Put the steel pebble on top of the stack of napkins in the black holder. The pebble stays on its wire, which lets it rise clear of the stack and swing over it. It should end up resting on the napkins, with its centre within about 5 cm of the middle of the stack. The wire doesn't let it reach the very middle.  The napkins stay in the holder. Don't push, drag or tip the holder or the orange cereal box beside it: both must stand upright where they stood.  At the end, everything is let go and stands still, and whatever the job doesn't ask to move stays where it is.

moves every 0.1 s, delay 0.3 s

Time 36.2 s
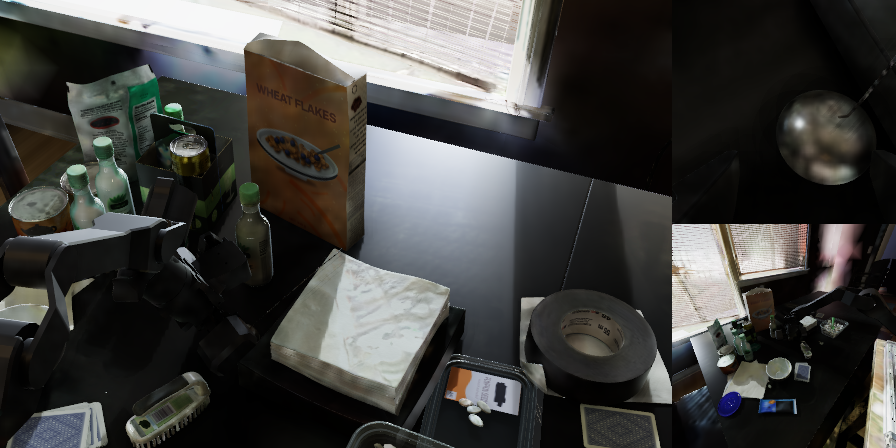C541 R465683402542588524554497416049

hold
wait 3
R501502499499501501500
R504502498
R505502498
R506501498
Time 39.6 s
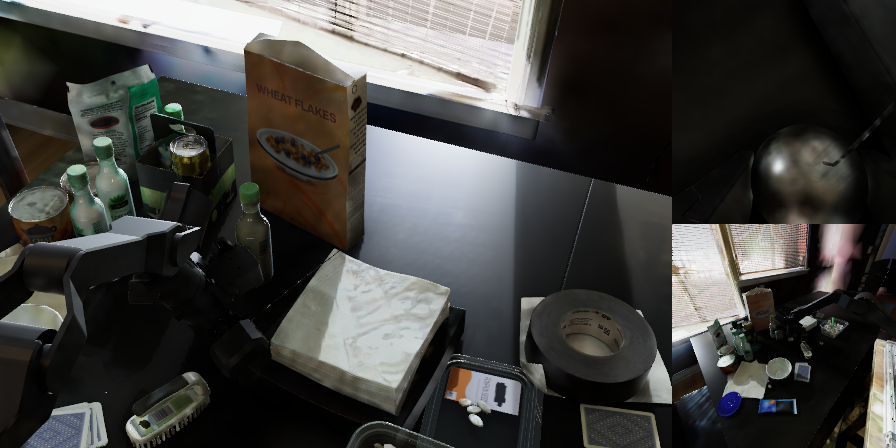C541 R467685402540589522554496416038

R500461489497493498500
R509463486498488498500
R515467485498484498500
R521476484498481499500
R523480485499480499500
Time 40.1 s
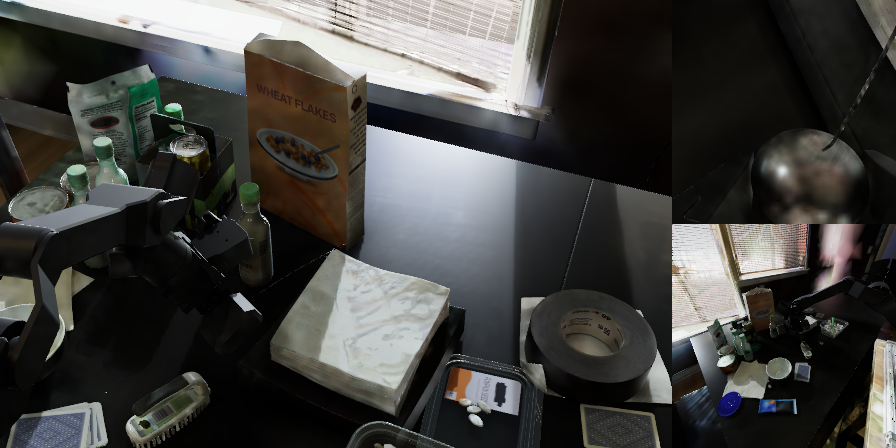C541 R468669397542588522561491422038

R524486487500479499500
R526489488500479500500
R527492490500480500500
R528493491500480500500
R528496493500480500500
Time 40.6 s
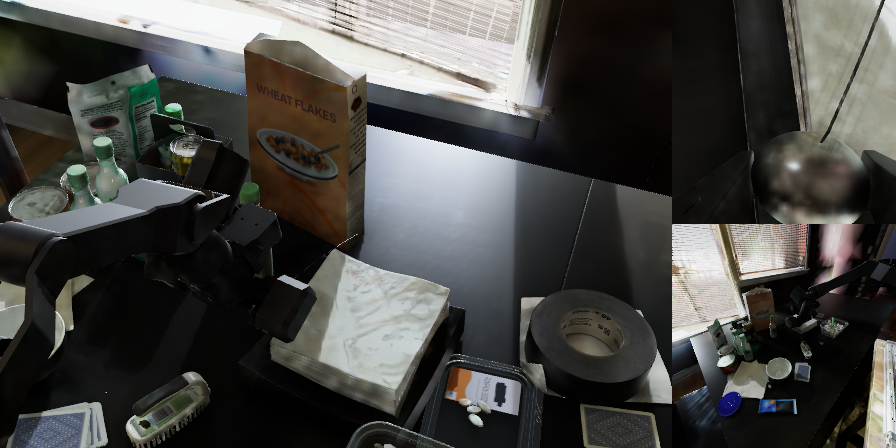C541 R480660390533588534584489447038

R529495495501479500500
R529498497501480500500
R529499499501480500500
R527501500500482500500
R525502501500483500500
